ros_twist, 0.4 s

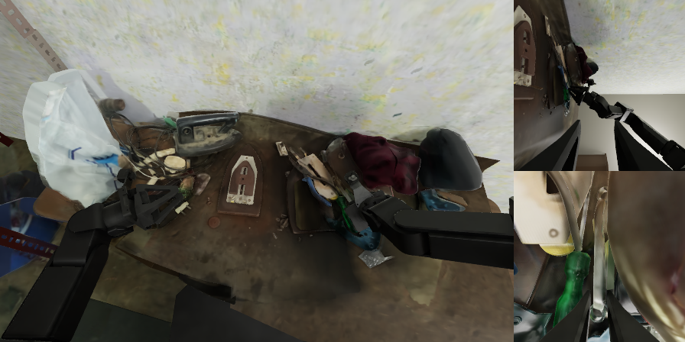R 451 -260 29, 44 -5 -89, 40 -88 24, 17. L 423 196 178, 42 -91 1, -1 0 100, 34. Base. Camera 219 23 633, 50 -1 -87, 0 -100 1

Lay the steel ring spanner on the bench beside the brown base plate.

right_twist: {linear: {x: 0.000, y: 0.000, z: 0.000}, angular: {x: 0.00, y: 0.00, z: 0.00}}
right_gripper: {position: 0.002}
left_twist: {linear: {x: 0.000, y: 0.000, z: 0.000}, angular: {x: 0.00, y: 0.00, z: 0.00}}
left_gripper: {position: 0.035}
cmd_vel: {linear: {x: 0.000, y: 0.000}, angular: {z: 0.000}}
